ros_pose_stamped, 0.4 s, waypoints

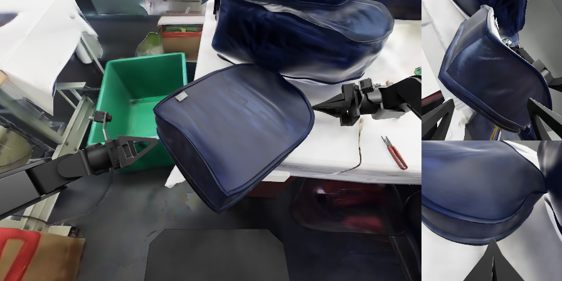R 574 -282 49, 17 93 -33, 97 -10 23, 0. L 446 170 67, 40 -91 -9, -48 -29 83, 91. Base. Camera 216 24 470, 51 0 -86, 0 -100 0
right_pose: {position: {x: 0.5741, y: -0.2820, z: 0.0488}, orientation: {x: -0.557, y: -0.594, z: -0.488, w: 0.315}}
right_gripper: {position: 0.0000}
left_pose: {position: {x: 0.4463, y: 0.1696, z: 0.0673}, orientation: {x: 0.735, y: -0.063, z: 0.323, w: 0.593}}
left_gripper: {position: 0.0912}
base: {forward: 0.0000, left: 0.0000, turn_left: 0.000}

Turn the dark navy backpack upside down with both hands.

right_pose: {position: {x: 0.5774, y: -0.2759, z: 0.0468}, orientation: {x: -0.555, y: -0.594, z: -0.488, w: 0.317}}
left_pose: {position: {x: 0.4432, y: 0.1647, z: 0.0688}, orientation: {x: 0.732, y: -0.063, z: 0.320, w: 0.598}}
left_gripper: {position: 0.0924}
